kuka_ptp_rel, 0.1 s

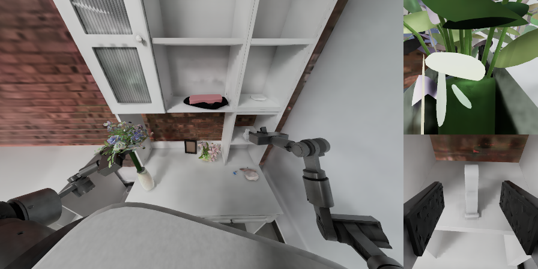R joints 148 -81 -109 -89 25 75 6, 713 -172 368, 85 32 -42, 35 -94 0, 47. L joints -55 -47 77 -114 15 -50 -62, 401 457 398, 61 -73 30, -77 -64 1, 16. Torso joints 273. Base. Head 14 37. Camera 54 14 803, 77 20 -60, 25 -97 0

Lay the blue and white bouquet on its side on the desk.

R: GRIP(46.9)
L: PTP_REL {A1 -0.78, A2 2.50, A3 0.05, A4 -1.54, A5 0.84, A6 1.63, A7 -2.99}
L: GRIP(1.0)
SET_base({forward 0.0, left 0.0, turn_left 0.08})
